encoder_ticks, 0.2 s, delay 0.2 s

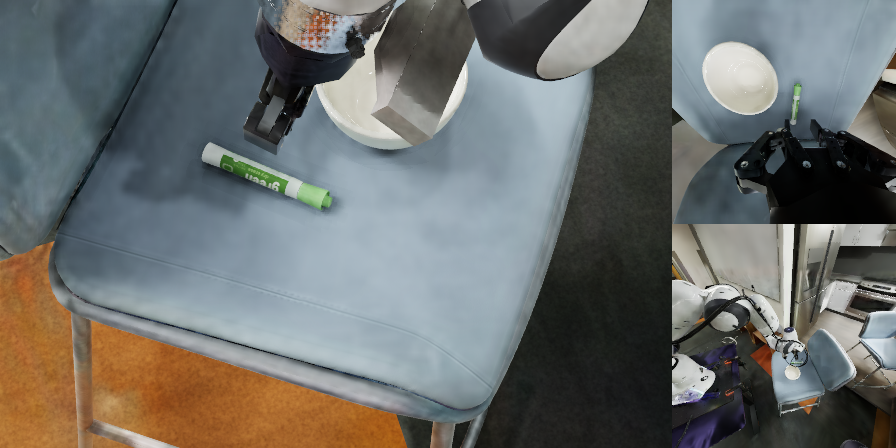R joints -6 57 1 -102 -34 171 45, 656 -23 115, 21 -9 -97, 32 95 -2, 43. Camera 580 433 823, 3 -45 -89, -100 -8 0
1983,2700,2061,891,1660,3990,2560,43

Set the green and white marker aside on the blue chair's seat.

1970,2751,2070,955,1673,3979,2554,43
